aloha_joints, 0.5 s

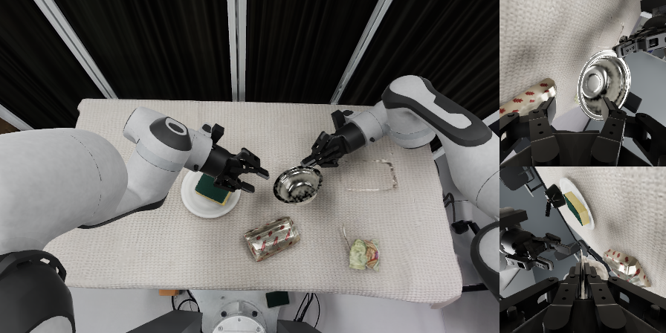R joints -38 64 41 -80 20 84 -52, 550 -139 120, -54 81 -24, -34 -47 -82, 3. L joints 6 20 -14 -128 -67 117 -21, 474 -1 145, -16 -85 -51, 38 -53 76, 55. Camera 238 19 849, 36 0 -93, 9 -100 3
[0.101, 0.344, -0.242, -2.234, -1.163, 2.045, -0.371, 0.64, -0.665, 1.123, 0.715, -1.396, 0.356, 1.460, -0.915, 0.04]

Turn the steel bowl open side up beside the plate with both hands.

[0.101, 0.430, -0.280, -2.230, -1.285, 2.036, -0.339, 0.63, -0.664, 1.121, 0.712, -1.400, 0.356, 1.468, -0.916, 0.00]
